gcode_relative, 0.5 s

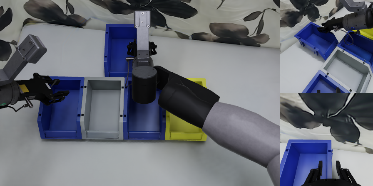R 631 62 88, 81 3 -59, 1 -100 -4, 30. L 444 282 157, 39 -51 -77, -80 -61 0, 37. Camera 147 63 850, 38 0 -93, 1 -100 0

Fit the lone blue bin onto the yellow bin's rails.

T1 G91 G1 X0.5 Y-0.5 Z-14.9 A-0.1 B-0.1 C0.0 S0.0
T2 G91 G1 X0.0 Y0.0 Z0.0 A0.0 B0.0 C0.0 S38.1
